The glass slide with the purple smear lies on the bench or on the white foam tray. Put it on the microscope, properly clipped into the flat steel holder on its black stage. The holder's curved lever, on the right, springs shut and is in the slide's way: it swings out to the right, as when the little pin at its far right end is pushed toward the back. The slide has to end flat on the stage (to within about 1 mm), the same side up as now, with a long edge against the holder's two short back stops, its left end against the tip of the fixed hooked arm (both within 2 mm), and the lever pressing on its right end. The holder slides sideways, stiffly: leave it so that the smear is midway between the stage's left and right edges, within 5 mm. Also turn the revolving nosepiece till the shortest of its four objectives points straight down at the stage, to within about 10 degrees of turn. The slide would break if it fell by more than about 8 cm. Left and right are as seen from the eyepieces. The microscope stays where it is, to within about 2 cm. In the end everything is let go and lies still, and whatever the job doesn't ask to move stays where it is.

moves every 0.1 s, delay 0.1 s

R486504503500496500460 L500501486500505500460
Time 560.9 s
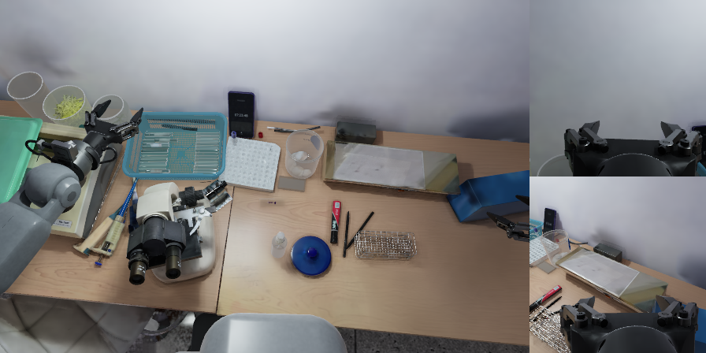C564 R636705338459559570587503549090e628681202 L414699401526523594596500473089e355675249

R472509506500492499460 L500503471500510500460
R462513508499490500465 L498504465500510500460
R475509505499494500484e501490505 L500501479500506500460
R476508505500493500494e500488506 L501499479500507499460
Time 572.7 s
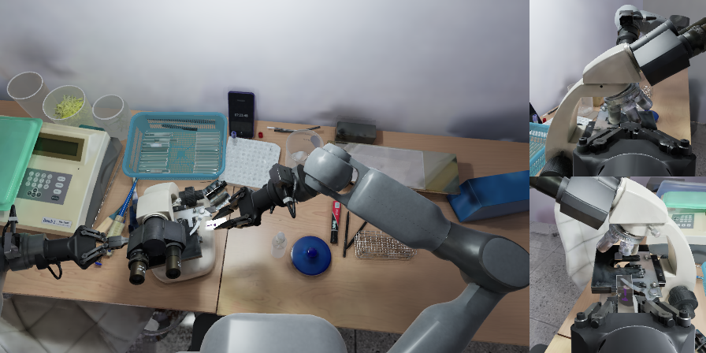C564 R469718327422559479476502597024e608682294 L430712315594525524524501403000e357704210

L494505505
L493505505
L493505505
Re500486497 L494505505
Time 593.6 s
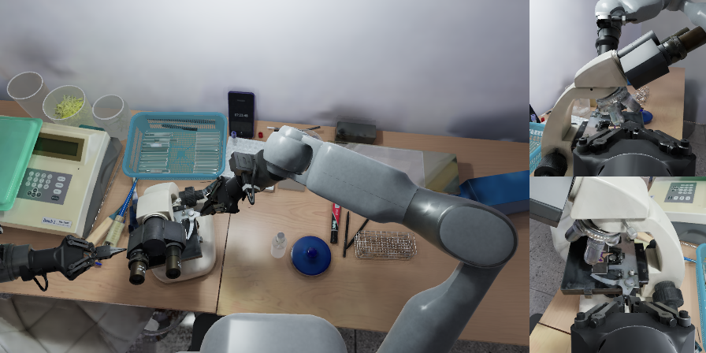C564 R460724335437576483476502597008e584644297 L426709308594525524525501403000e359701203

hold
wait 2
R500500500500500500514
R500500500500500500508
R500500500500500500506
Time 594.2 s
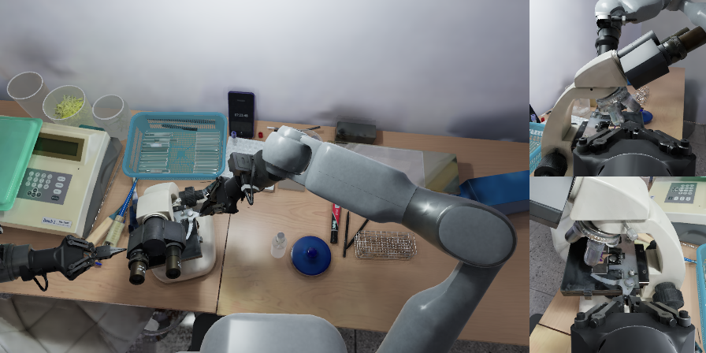C564 R460724335437576483476502597013e584644297 L426709308594525524525501403000e359701203

hold
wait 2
R502494500
R503489500
R500489495499500503500
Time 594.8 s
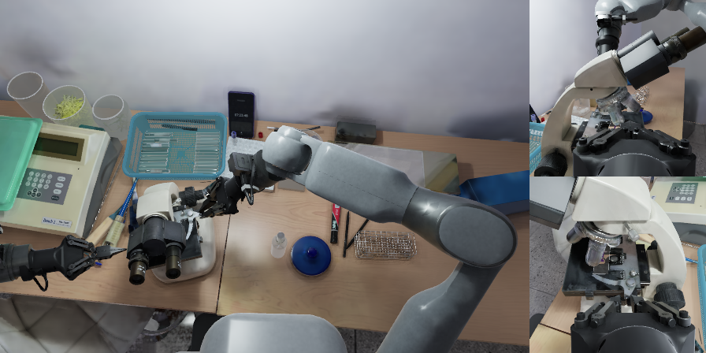C564 R460723334437576483476502597016e584644297 L426709308594525524525501403000e359701203

R497493489499500505500
R496498482498500507483
R495500478498500508484
R495501478498500508491
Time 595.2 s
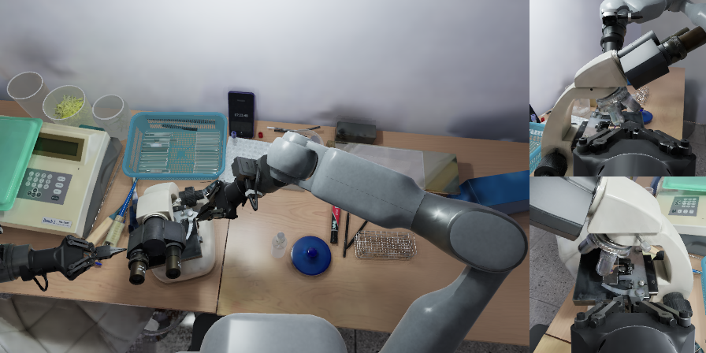C564 R459721329431570481475502597004e588646295 L426709308594525524525501403000e359701203

R495501477498500508500
R495501480497500508500
R495501481497500508500
R494503487498501505500
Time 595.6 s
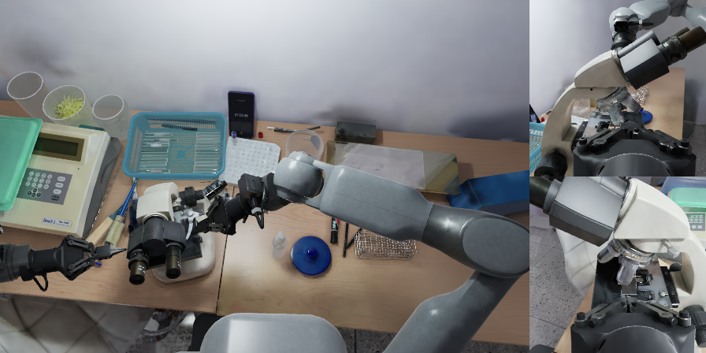C564 R456721321424561479475501597000e594650294 L426709308594525524525501403000e359701203

R494505490
R492505494
R491506495
R494504497
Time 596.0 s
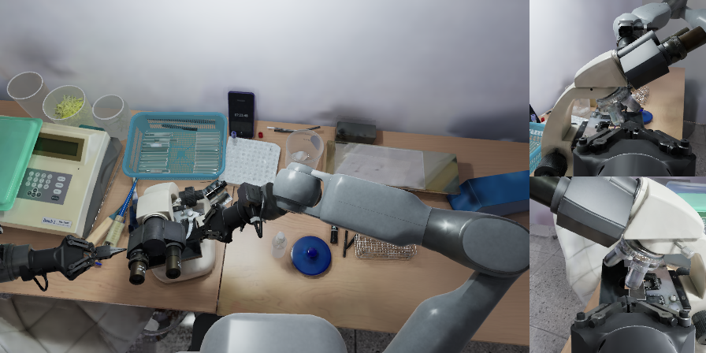C564 R453723318422559479476502597000e595653295 L426709308594525524525501403000e359701203

R495503498
R495503499
R496504499
R497504499
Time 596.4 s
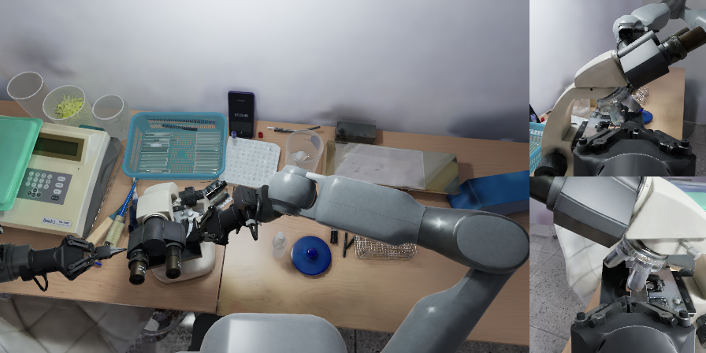C564 R451724317422559479476502597000e593653296 L426709308594525524525501403000e359701203

R498502501
R499501502
R499501503
R499501503
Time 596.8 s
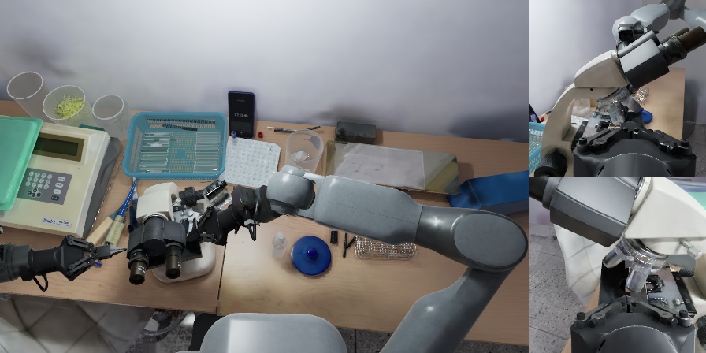C564 R451725317422559479476502597000e592653297 L426709308594525524525501403000e359701203

R499501503
R499501504
R499501504
R500501504
